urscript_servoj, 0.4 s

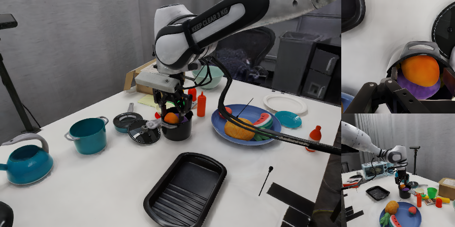R joints 18 47 -15 -75 13 121 86, 737 97 92, 0 1 -100, 99 10 0, 68. Camera 315 577 500, 57 -63 -53, -75 -66 -2
servoj([0.3200, 0.8237, -0.2697, -1.3135, 0.2248, 2.1073, 1.4948])
rq_move(58)

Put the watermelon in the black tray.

servoj([0.3219, 0.8031, -0.2730, -1.3229, 0.2212, 2.0955, 1.4946])
rq_move(59)
